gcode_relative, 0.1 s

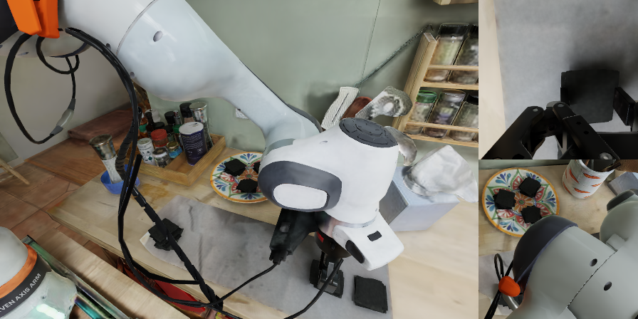R 332 -533 29, 0 2 -100, 99 12 0, 50. Camera 34 -536 524, 68 44 -58, 49 -87 -7

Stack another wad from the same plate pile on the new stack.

G91 G1 X-0.1 Y0.2 Z-0.6 A-0.1 B-0.2 C0.1 S34.0
